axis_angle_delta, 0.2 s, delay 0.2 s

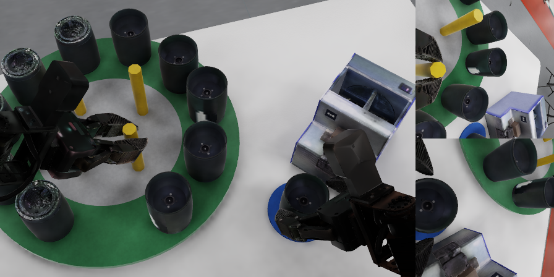R 429 -192 67, 60 24 -77, 37 -93 0, 87. L 551 52 123, 35 -68 -65, -89 -45 0, 21. Camera 122 13 838, 49 -9 -87, -17 -98 0

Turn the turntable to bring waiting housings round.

right gripper: 8.7
left position: 1.3 -1.1 0.1; rotation: -0.03 -0.03 1.00 10.8; gripper: 1.0
